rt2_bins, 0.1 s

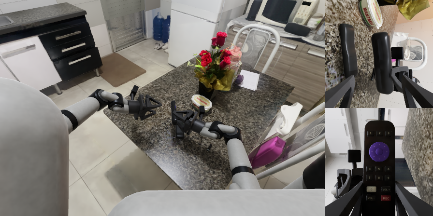R 543 -8 137, 55 84 -1, 0 -2 -100, 38. L 562 77 166, 30 -87 -38, -9 -42 90, 61. Base. Camera 67 60 685, 69 -1 -72, -1 -100 1

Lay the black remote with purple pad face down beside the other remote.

0 128 128 128 128 128 128 181 127 126 125 116 129 136 78 128 128 128
